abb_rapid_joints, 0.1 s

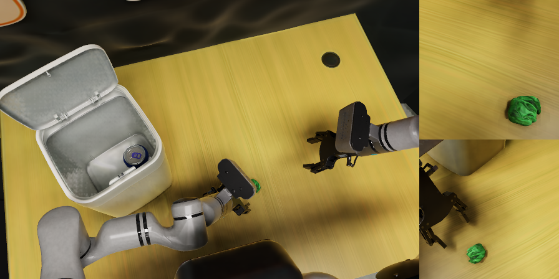R joints 10 84 -66 -98 -102 -105 125, 297 -293 173, 23 44 -87, 89 -47 0, 63. L joints -62 -113 146 91 140 62 -212, 260 -103 52, 20 -41 -89, -91 -42 -1, 64. Camera 114 11 977, 33 -8 -94, -25 -97 0
T_ROB_R: MoveAbsJ [9.9,83.7,-65.9,-98.4,-102.2,-105.4,125.4], vmax, fine, tool0;
T_ROB_R: g_MoveTo 63.0;
T_ROB_L: MoveAbsJ [-61.6,-113.5,146.1,91.3,140.4,62.1,-211.6], vmax, fine, tool0;
T_ROB_L: g_MoveTo 63.9;

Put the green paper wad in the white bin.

T_ROB_R: g_MoveTo 63.9;
T_ROB_L: MoveAbsJ [-61.9,-113.7,146.0,90.9,140.3,61.8,-211.5], vmax, fine, tool0;
T_ROB_L: g_MoveTo 64.2;
